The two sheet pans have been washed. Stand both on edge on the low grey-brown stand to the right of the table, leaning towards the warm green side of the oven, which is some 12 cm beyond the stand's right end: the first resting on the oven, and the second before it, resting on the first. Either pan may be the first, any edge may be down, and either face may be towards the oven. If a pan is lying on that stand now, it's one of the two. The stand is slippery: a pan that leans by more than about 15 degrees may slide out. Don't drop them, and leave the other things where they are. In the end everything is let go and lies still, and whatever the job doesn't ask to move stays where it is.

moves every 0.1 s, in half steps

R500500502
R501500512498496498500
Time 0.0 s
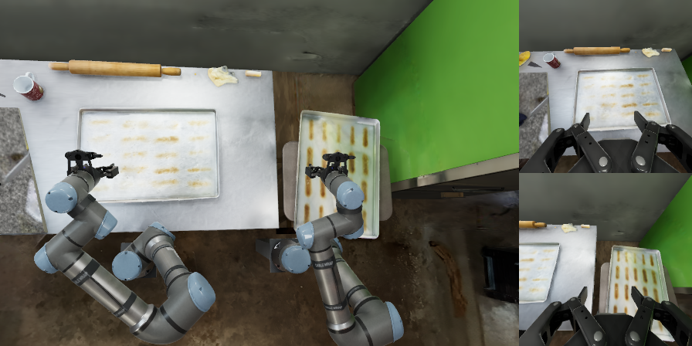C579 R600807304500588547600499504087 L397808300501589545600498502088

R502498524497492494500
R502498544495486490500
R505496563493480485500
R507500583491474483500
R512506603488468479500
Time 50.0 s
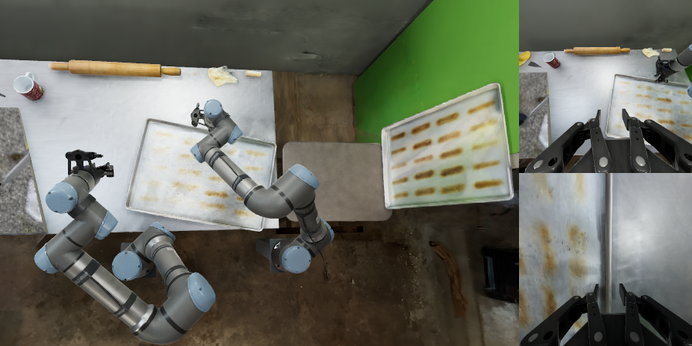C579 R495901362500600500516500599045 L397808300501589545600498502046

R500520496
R500518496
R500516498
R500516498
R500514498
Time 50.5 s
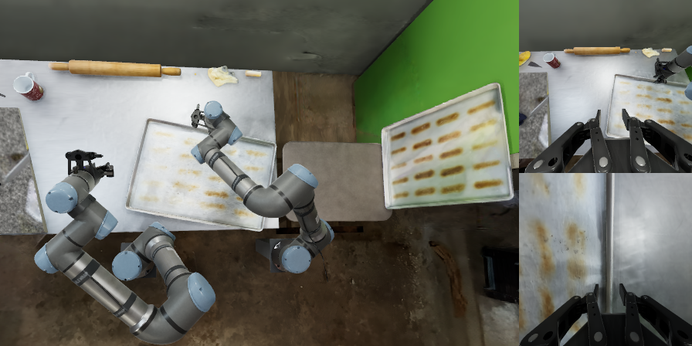C579 R495903362500600500516500599046 L397808300501589545600498502046

R500514498
R500512498
R500512498
R500510498
R500510498
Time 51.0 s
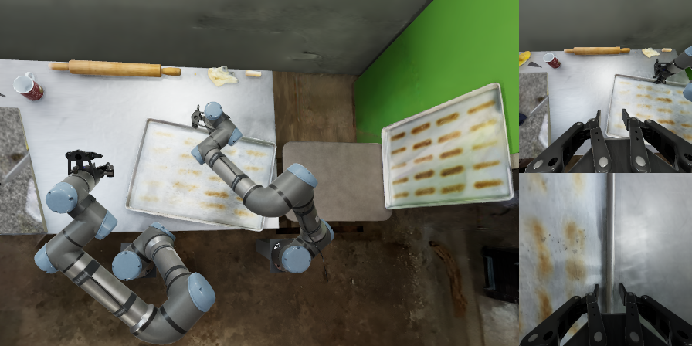C579 R495905361500600500516500599046 L397808300501589545600498502046

R500508498
R500508498
R500508498
R500508498
R500508500
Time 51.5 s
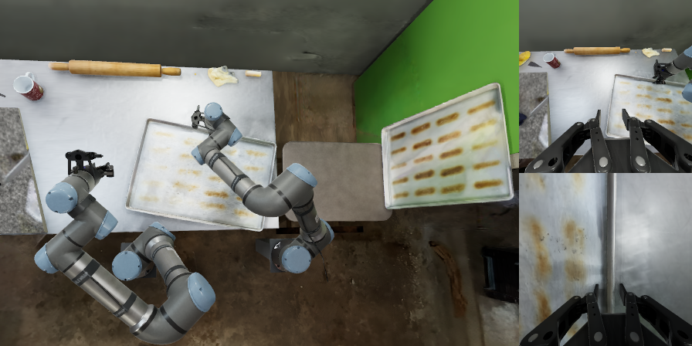C579 R495906361500600500516500599046 L397808300501589545600498502046

R500508500
R500508500
R500508498
R500506498
hold
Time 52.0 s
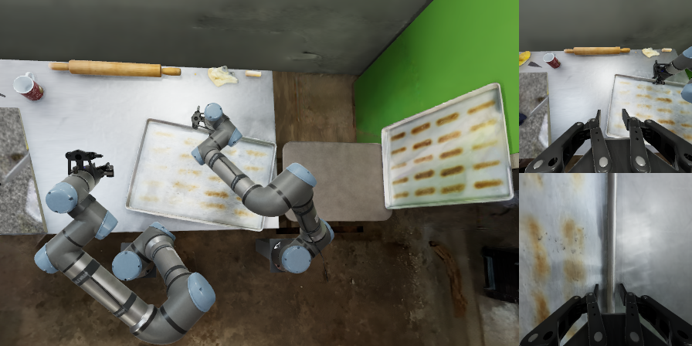C579 R495907361500600500516500599046 L397808300501589545600498502046

hold
hold
R500502500500502500460
R500500500500500500460
R500500500500500500460
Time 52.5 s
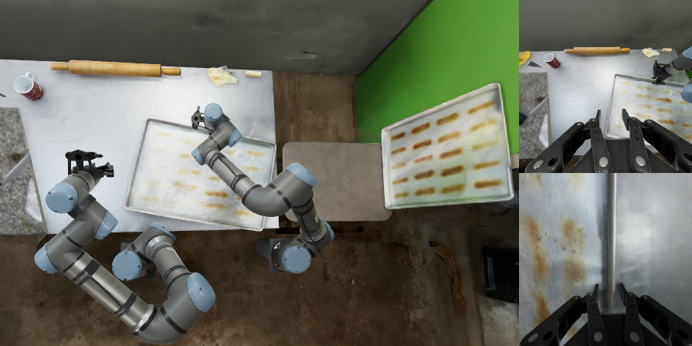C579 R495908361500600500517500599039 L397808300501589545600498502046

hold
R500500500500500500466
R500500500500500500481
R500500500500500500485
R500500500500500500485
R500500500500500500485
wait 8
R516476505502504496490
R555416515513516493490
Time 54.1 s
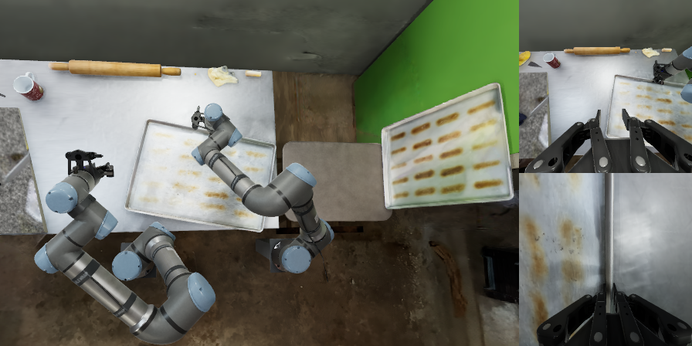C579 R495908361500600500517500599015 L397808300501589545600498502046

R614336523525532488490
R674258526540548483490
R655288523535542485490
R682264513541550485490
R636328505531536490490
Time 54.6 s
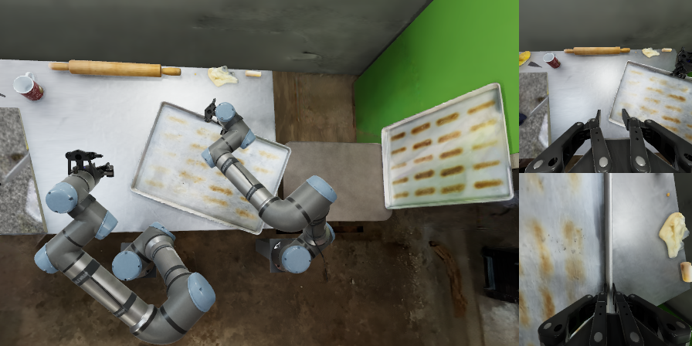C579 R515879364509598515535483592012 L397808300501589545600498502046

R647324496533538491490
R629352493529532492490
R597388494523524494490
R565424495516516497490
R536456499510510499490
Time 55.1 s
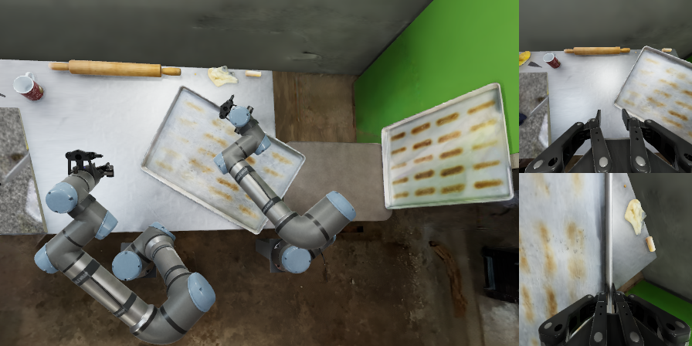C579 R532860363516595526547470583011 L397808300501589545600498502046

R520474500506504500490
R512484501
R508490503
R504492502
R502494502
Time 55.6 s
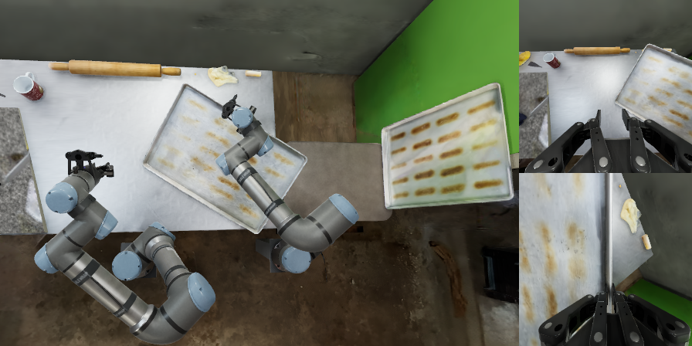C579 R534858363516595527549468581011 L397808300501589545600498502046

hold
hold
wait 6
R513486493502506496490
R548446476511516487490
R596394454522530476490
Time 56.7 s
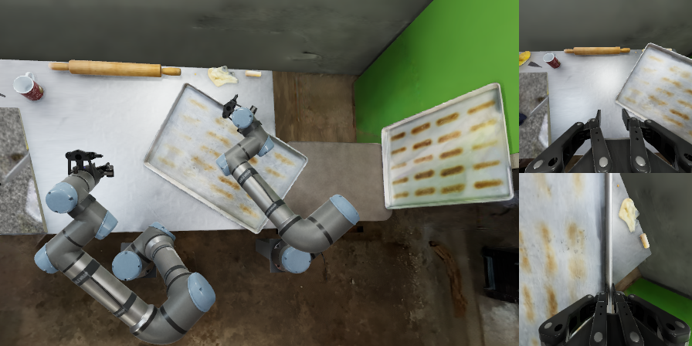C579 R534857363517595528549467581010 L397808300501589545600498502046

R638348433535542469490
R659328425543544465490
R642346431540538471490
R602388450530526478490
R565430469519516488490
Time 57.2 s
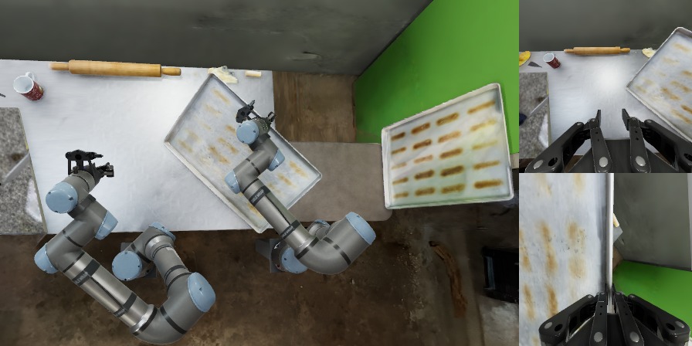C579 R555834353538584539557445561010 L397808300501589545600498502046

R536462483511508493490
R517482491506504497490
R508492497
R504496498
hold
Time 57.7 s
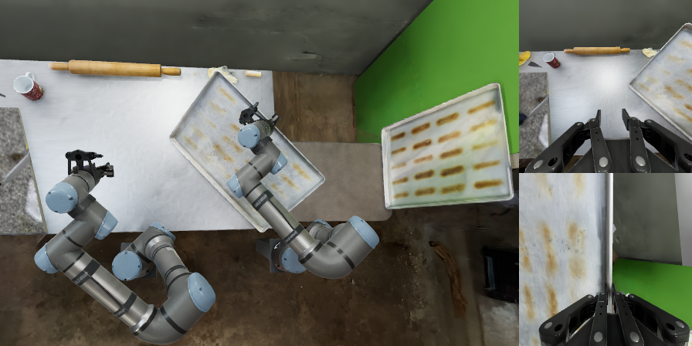C579 R558831352541581541558442558010 L397808300501589545600498502046

hold
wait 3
R506484500502502496490
R520440498511504483490
R538376497525508466490
R550308498540508451490
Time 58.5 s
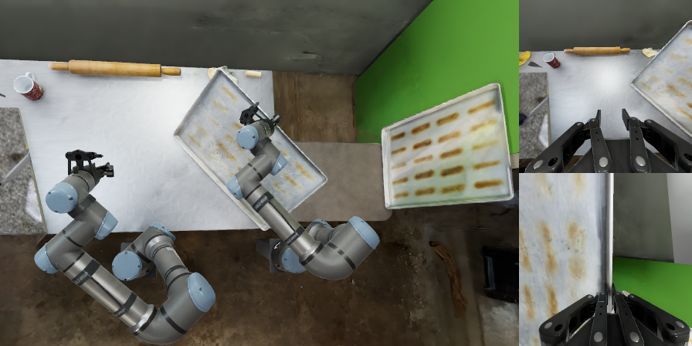C579 R561825351547577544554436554010 L397808300501589545600498502046

R552258498553504444490
R538298499544502455490
R528300498545498460490
R516340497537496469491
R510384499526496478492
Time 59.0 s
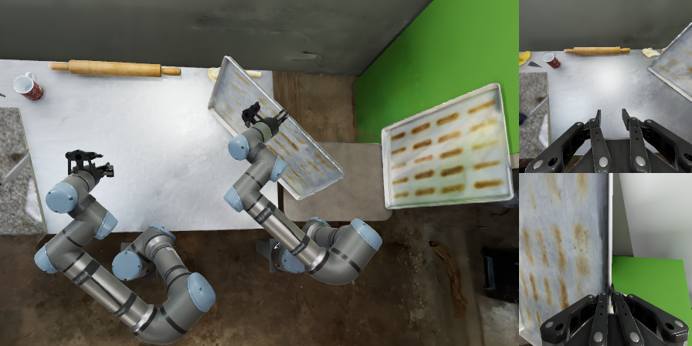C579 R566795351563552558537414536008 L397808300501589545600498502046

R504424498517496485492
R502456500509498493492
R500476500504498496492
R500488500
R500492500
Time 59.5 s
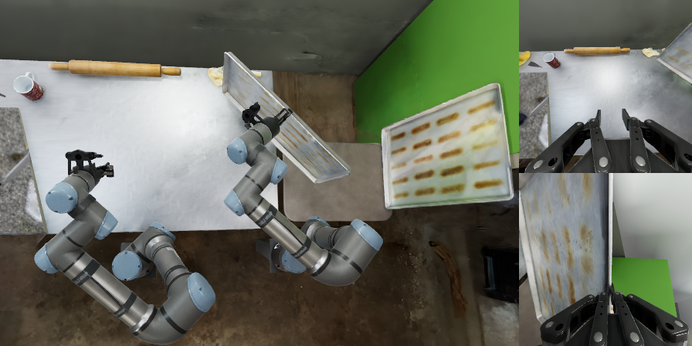C579 R567788351565546561533411532007 L397808300501589545600498502046

R500494500
hold
hold
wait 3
R510504505500502500492
R535506513500508502492
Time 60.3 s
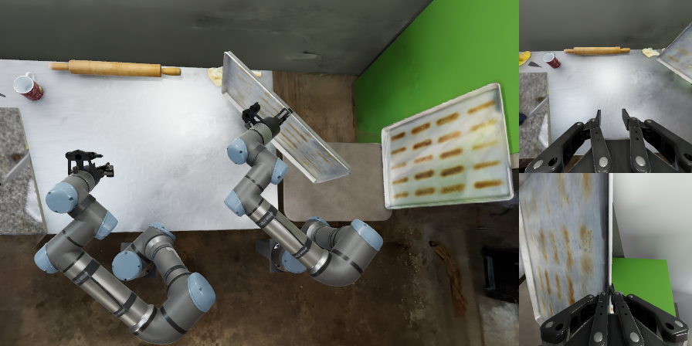C579 R567787351565545561532411532007 L397808300501589545600498502046

R576508528500514502492
R629514543498524502492
R684518553496532504492
R740522558496540504492
R701518545496532504492
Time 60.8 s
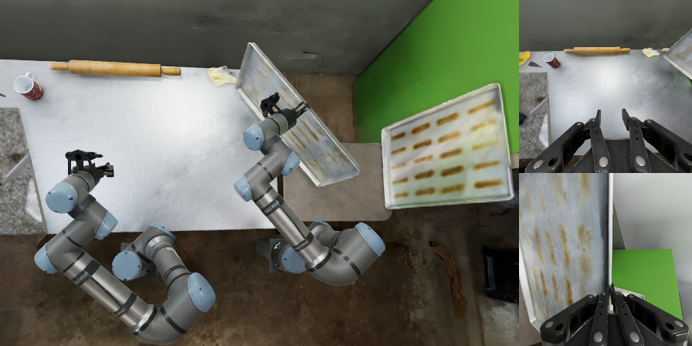C579 R587789357571547552538412528008 L397808300501589545600498502046

R738520538498536504492
R777520523498542504492
R728516515498534502492
R773518496498540502492
R705514493498530502492
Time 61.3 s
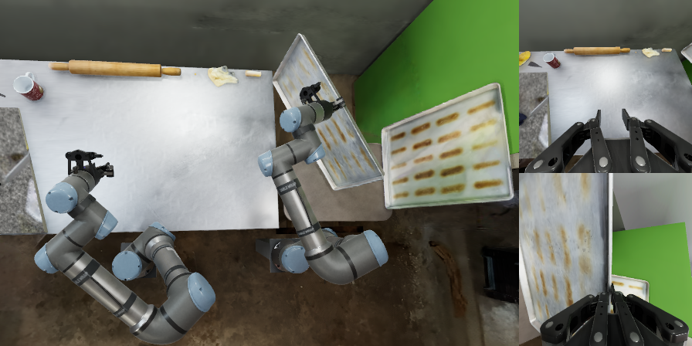C579 R624791361579548538544413521007 L397808300501589545600498502046

R753514473500536502492
R795516448500540500492
R745512452500534500492
R779514423500538500492
R704512436500528500492
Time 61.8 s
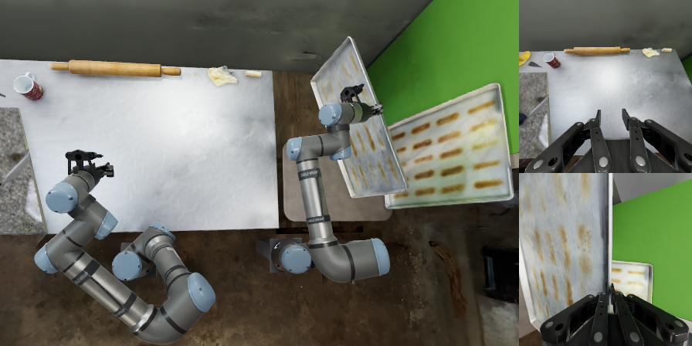C579 R662792355584549522547413513007 L397808300501589545600498502046

R734510411500532500492
R750510388500534498492
R702508406500528498492
R708508389500530498492
R692508383500528498492
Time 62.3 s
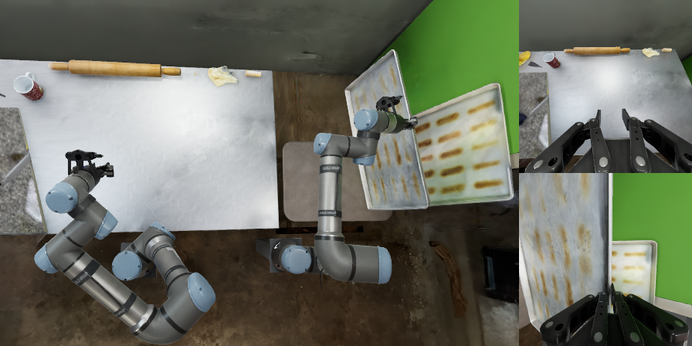C579 R695793341587548509548412505007 L397808300501589545600498502046

R676508386500526498492
R640506403500520498492
R594506431500514498492
R556506458500508498492
R528506478
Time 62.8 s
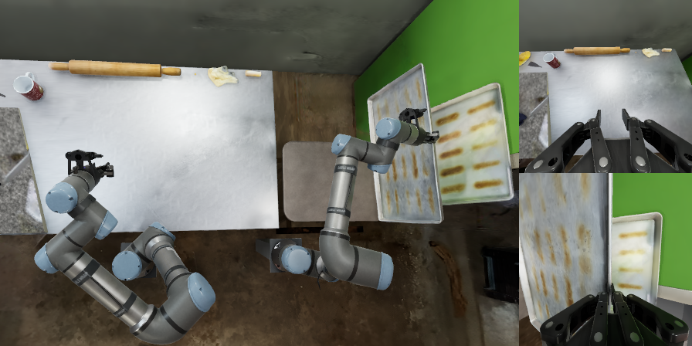C579 R714793328588547500547412500007 L397808300501589545600498502046

R515506489
R506504495
R504504498
R502504498
hold
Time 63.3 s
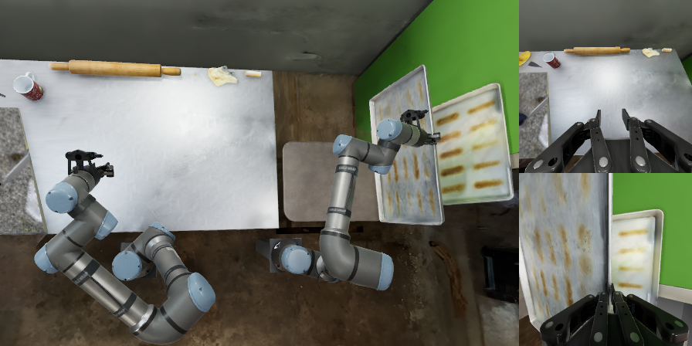C579 R716793327588547500547412500007 L397808300501589545600498502046

hold
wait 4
R510506501500500502492
R520512502
R530518502500500504492
R536522503
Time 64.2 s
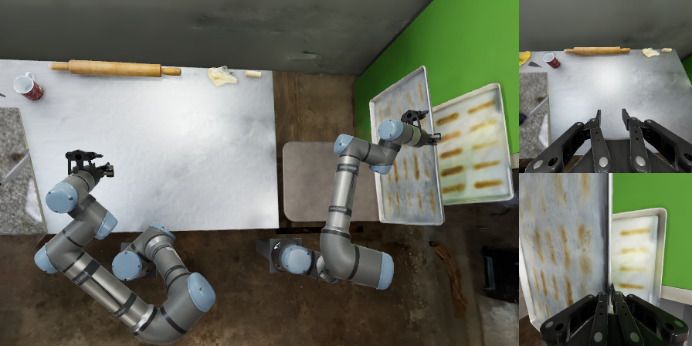C579 R718795327588547500547412500007 L397808300501589545600498502046

R538524501500500506492
R540526501
R542526501
R536522501500500504492
R536522501502500504492
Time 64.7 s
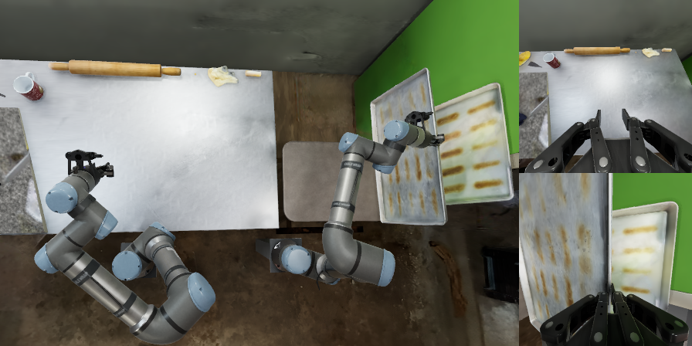C579 R723799327587549499549413500007 L397808300501589545600498502046

R536522501502500506492
R538522501
R540524501
R540524501502500506492
R542526501
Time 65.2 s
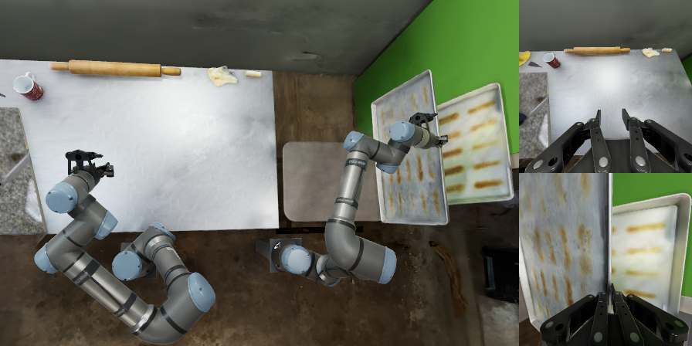C579 R729803327586552499552414500007 L397808300501589545600498502046

R542526501
R536522501500500504492
R536522501
R536522501500500506492
R538524501
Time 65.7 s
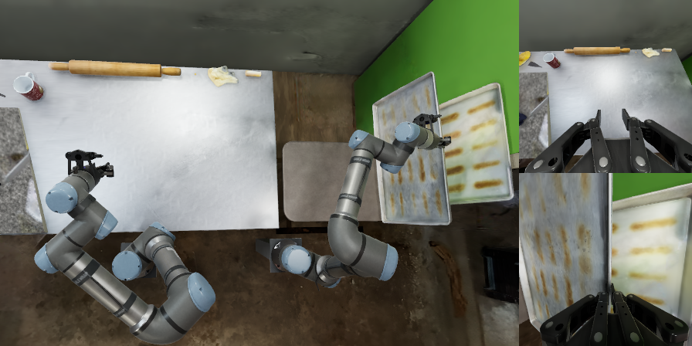C579 R735807327585553499553415500007 L397808300501589545600498502046

R540524501
R540526501502500506492
R540526501
R540524501
R536522501502500504492
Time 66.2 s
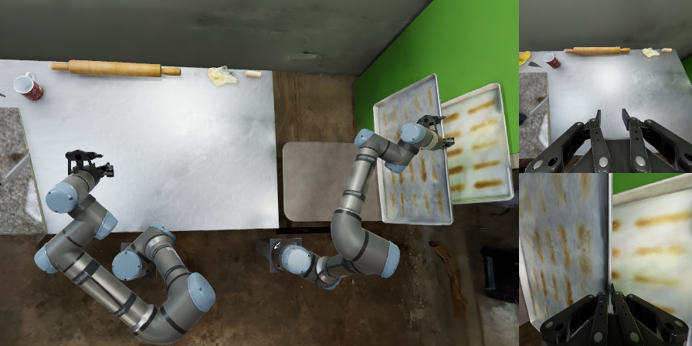C579 R741811327583556499556417500007 L397808300501589545600498502046

R526520500
R518518501
R510518501
R506516500
R510514501500498502492
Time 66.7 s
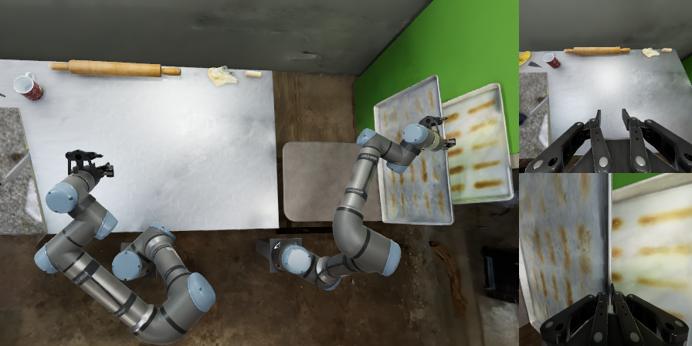C579 R743813327583556499556417500007 L397808300501589545600498502046

R514514501500498504492
R516510501
R518508501500500506492
R518504501
R518504501
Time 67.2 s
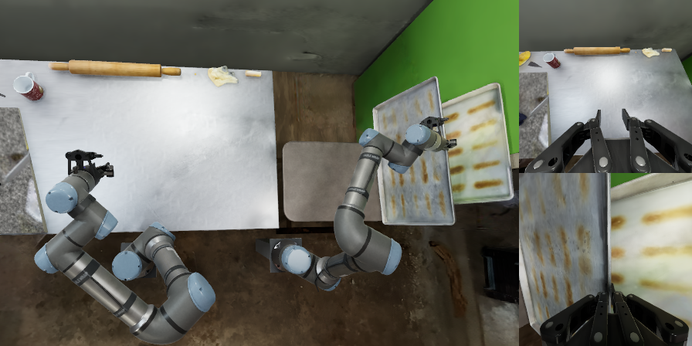C579 R745815327581558499558419500008 L397808300501589545600498502046

R516502499502500504492
R516502501
R514502501502500504492
R514502501
R512502501500500504492
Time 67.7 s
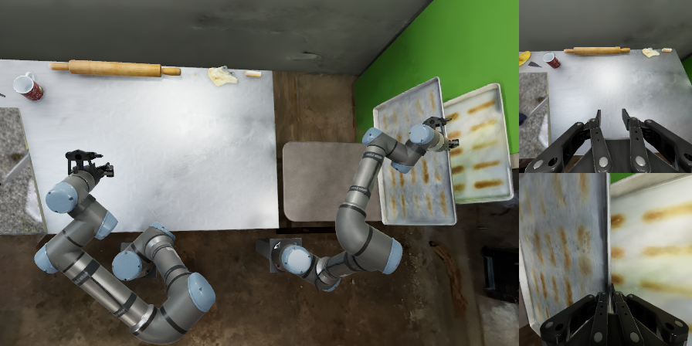C579 R748816327580559499559420500008 L397808300501589545600498502046

R510502501
R510502501
R508500501500500504492
R508500501
R508500501
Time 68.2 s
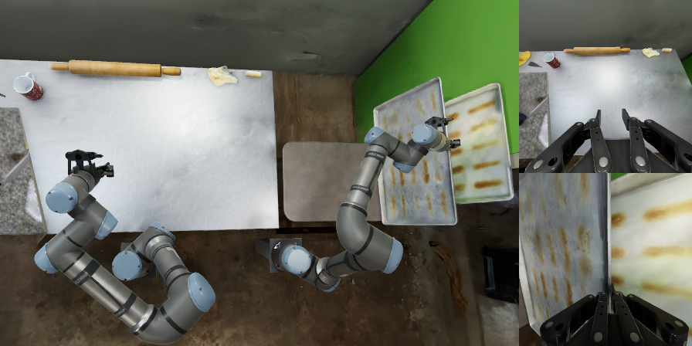C579 R749816327580561499561420500008 L397808300501589545600498502046

R508500501
R508502501
R508502501502498502492
R508502501
R508500501502498504492
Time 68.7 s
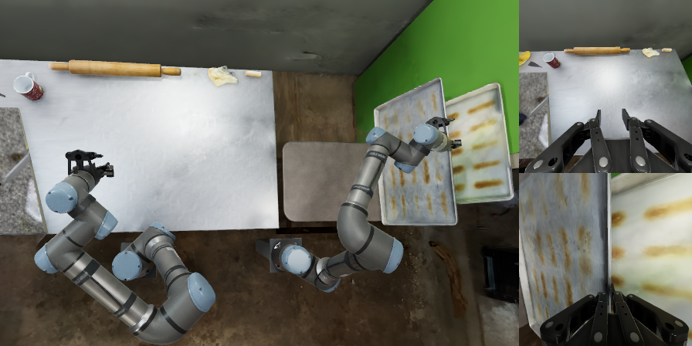C579 R750816327579561499561421500007 L397808300501589545600498502046

R510500501
R508500501
R506500500
hold
hold
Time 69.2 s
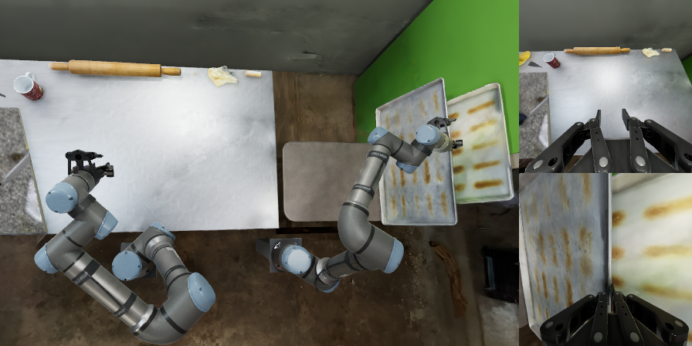C579 R751817327578562500562422500007 L397808300501589545600498502046

hold
hold
hold
hold
R498500500500500500522
R498500500500500500522
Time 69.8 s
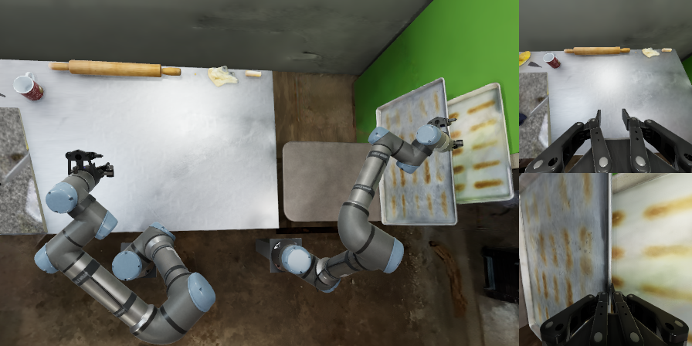C579 R751816327578563500563422500007 L397808300501589545600498502046

R498500500500500500522
R498500500500500500522
R500500500500500500513
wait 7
R490494501
R480486500
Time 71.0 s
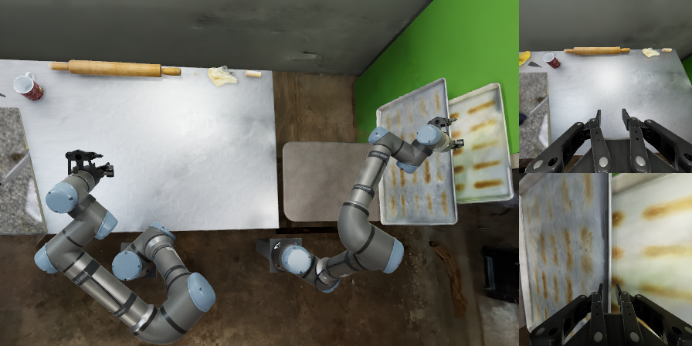C579 R751816327578562500562422500029 L397808300501589545600498502046

R472480502
R466472499
R462470499
R462468499
R460468499
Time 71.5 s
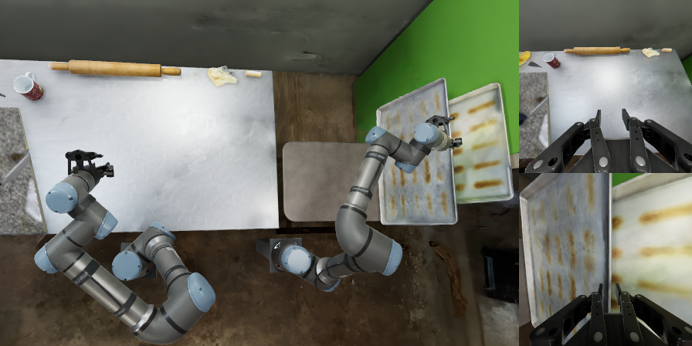C579 R747813328578563500563422500029 L397808300501589545600498502046

R460468499
R468474497
R468472497
R468472497
R466470499
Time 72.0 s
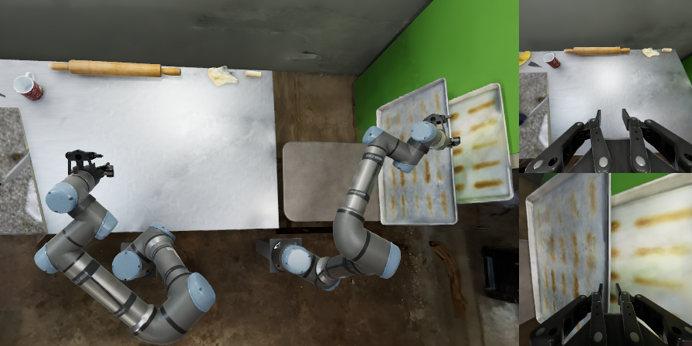C579 R741808327578563500563422500029 L397808300501589545600498502046

R464468499
R462468499
R462468499
R460468499
R460468499
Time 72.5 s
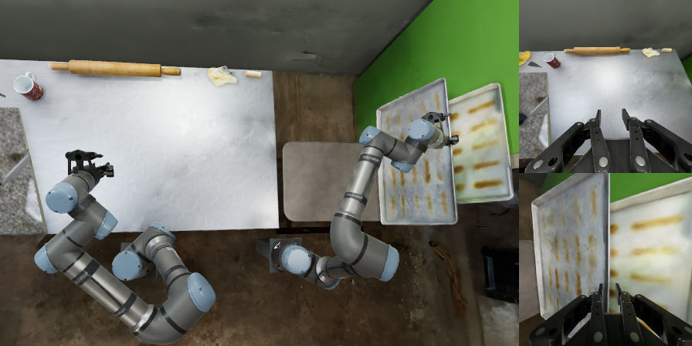C579 R736804328578563500563422500029 L397808300501589545600498502046

R468474497
R478480498
R486488499
R494492498
R496496498
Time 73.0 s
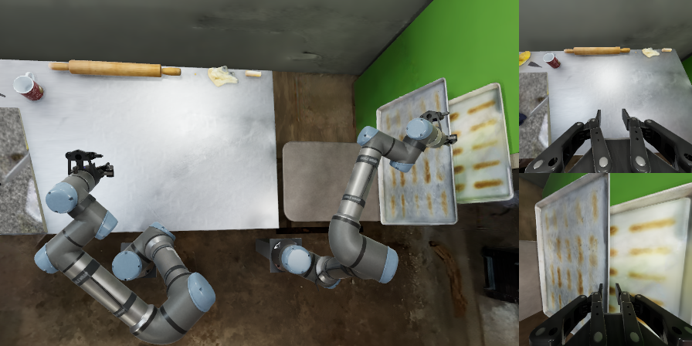C579 R732801328578563500563422500029 L397808300501589545600498502046

R498496498
hold
hold
hold
hold
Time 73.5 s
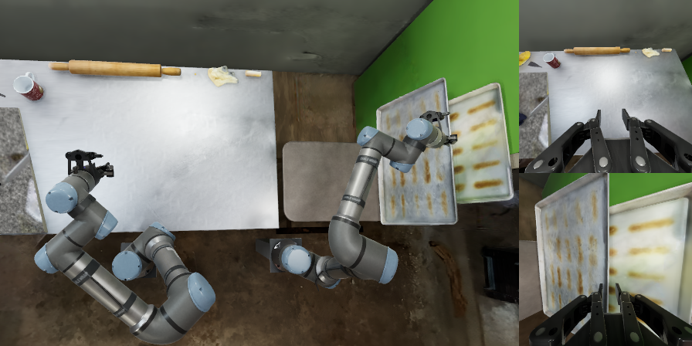C579 R732801327578563500563422500029 L397808300501589545600498502046

hold
hold
hold
hold
hold
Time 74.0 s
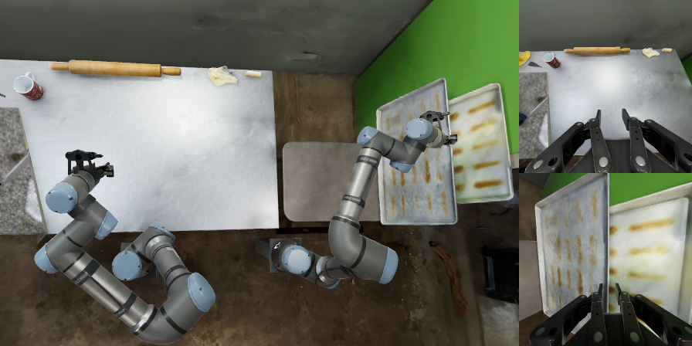C579 R732801327578563500563422500029 L397808300501589545600498502046

hold
hold
hold
hold
hold
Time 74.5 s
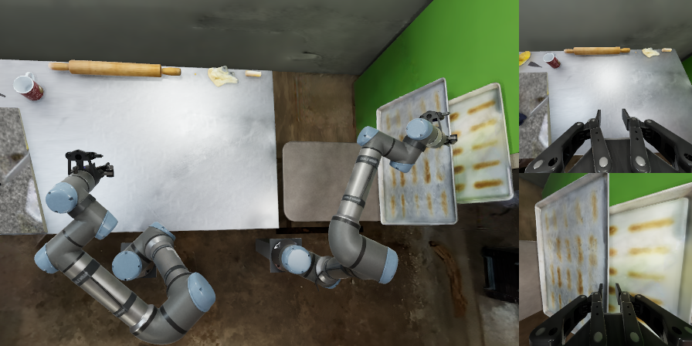C579 R732801327578562500562422500029 L397808300501589545600498502046

done
